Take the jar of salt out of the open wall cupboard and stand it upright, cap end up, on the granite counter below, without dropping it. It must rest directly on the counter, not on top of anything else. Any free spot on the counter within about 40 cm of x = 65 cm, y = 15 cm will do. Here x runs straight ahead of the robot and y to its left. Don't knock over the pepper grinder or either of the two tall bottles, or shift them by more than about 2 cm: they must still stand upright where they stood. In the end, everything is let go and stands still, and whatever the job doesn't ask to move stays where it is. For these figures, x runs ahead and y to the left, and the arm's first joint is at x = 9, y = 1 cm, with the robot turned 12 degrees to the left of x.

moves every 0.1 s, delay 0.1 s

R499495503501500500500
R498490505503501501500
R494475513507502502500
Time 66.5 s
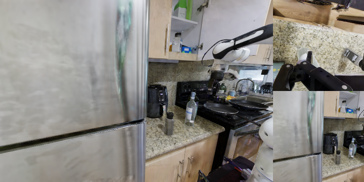C512 R634547416476596483419471449088e653474307

R491460520511504503500
R486442528516505504500
R482430533519507505500
R481424535521507505500
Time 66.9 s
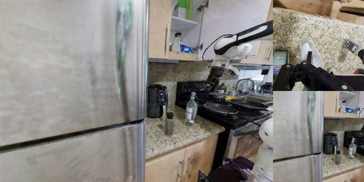C512 R632538421474596493418474448088e654474305

R480423535521507506500
R480424535520507506500
R480425536520507506500
R481426536519507506500
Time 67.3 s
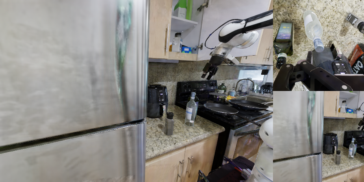C512 R628516431469594516416481449088e654475302

R481426537519507506500
R481426537519507506500
R481426537519507506500
R480425538519507506500
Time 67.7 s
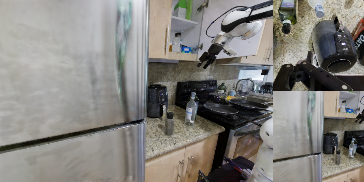C512 R623495441467587537414487451088e654475302

R480424540519507506500
R480424541519507505500
R480425541519507505500
R480426541519506505500
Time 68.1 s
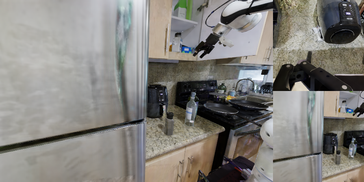C512 R618474451466576556411493455088e652474304

R481426541519506506500
R481425540519506506500
R481425540519506506500
R481423541520506506500
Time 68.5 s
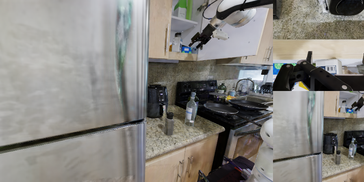C512 R613454462466561572408497460088e649473310

R480422542520507506500
R482428539518506505500
R484434536516506504500
R490449529512505503500
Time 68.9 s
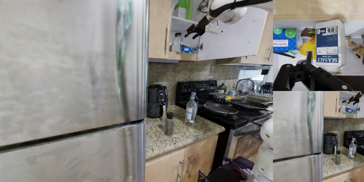C512 R608433471467544584407498464088e645471317

R494460523510505502500
R498474516506504501500
R500483510504503500500
R501488506502502500500
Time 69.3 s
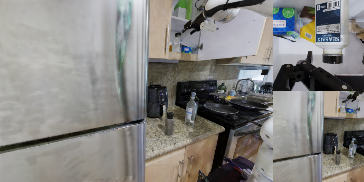C512 R605424477469535588406499467088e642470323

R502491505
R502492504
R502493504
R502494504
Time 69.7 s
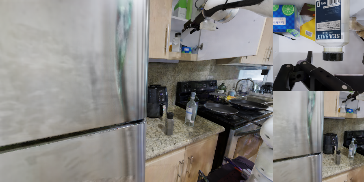C512 R605422477469535589406499467088e642470324

R501496503
R500498502
hold
hold
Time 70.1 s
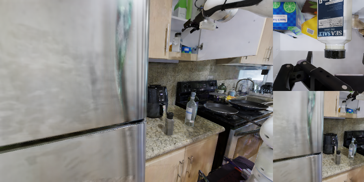C512 R606421478470534589405500468088e641470325

hold
R501501498
R501501498
R500501498
R500501498
R500501498
R500501498
R496502505
R492502513
R486502526
R480501538
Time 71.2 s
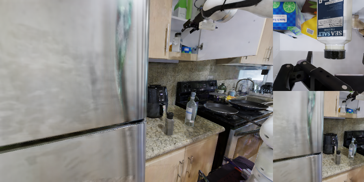C512 R605421479470534589405500468088e640470327

R481499536
R481497539
R481495539
R483493538
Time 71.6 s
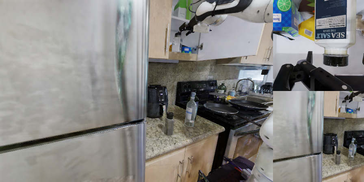C512 R601423488471535589405500469088e637471335

R485494537
R490495528
R493495523
R494494518
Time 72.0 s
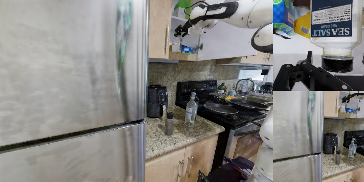C512 R597423497471534589405500469088e633472345

R496494512
R497495508
R498496505500499500460
R498497504500499500460
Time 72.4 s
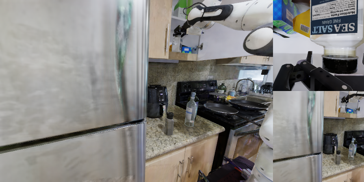C512 R596422500471534589405500469087e632473349

R498498503500499500460
R499499503500499500460
R498499502500499500460
R498500502500499500460
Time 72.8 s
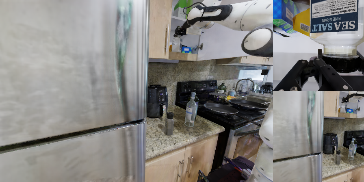C512 R596421501471534589405500469056e631474350

R498500501500499500460
R498500500500499500460
R498500500
R498500499
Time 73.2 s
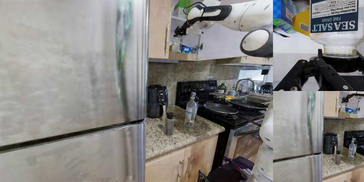C512 R596421501471534589405500469056e631474351

hold
hold
R500493498
R500487497
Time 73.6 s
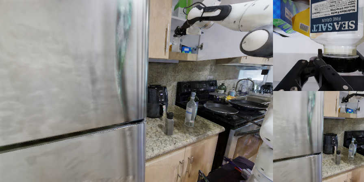C512 R596421501470534589405500469056e631474351

R500480496
R501474496
R503474498
R504477500504501501490
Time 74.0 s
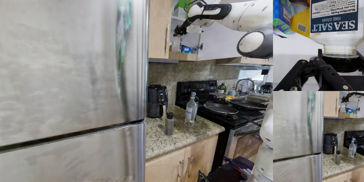C512 R595420500469537588406499467056e630475353

R505481501504501501490
R506485501504502501490
R507486500503502501490
R507486500503502501490
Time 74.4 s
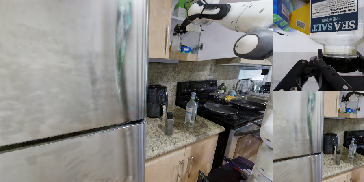C512 R594418500469537588406500467056e630476355

R507487499503502501490
R506491500
R503496501
hold
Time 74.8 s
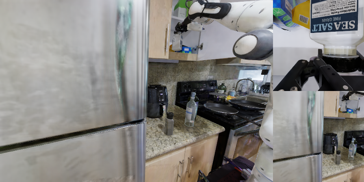C512 R596415500470535589405500468056e630476356

R499501502
R498501501
hold
hold
